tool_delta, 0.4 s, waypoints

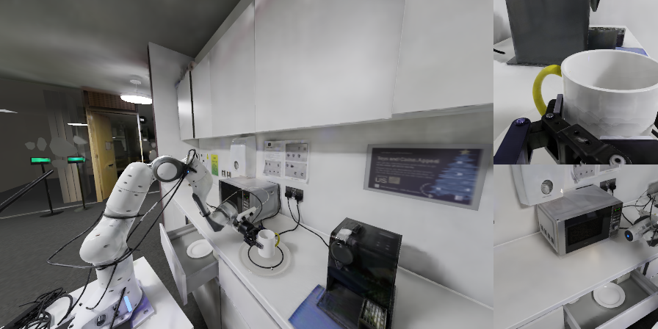R 101 482 658, 74 14 -66, -66 0 -75, 82. Camera 562, 0 14 99, 100 1 0

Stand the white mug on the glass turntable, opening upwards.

R495498503502500500460
